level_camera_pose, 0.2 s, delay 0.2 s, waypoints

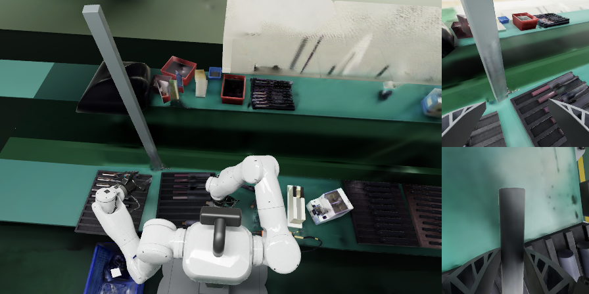R 22 1347 444, 6 100 -6, -33 -4 -94, 26. L -370 1188 547, 37 57 74, 90 -1 -44, 90. Camera 1423, 2 85 52, 100 -2 0
R506837361506600494467496406026 L407797387537557574590499456090

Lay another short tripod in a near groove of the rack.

R476838350501600500499500400000
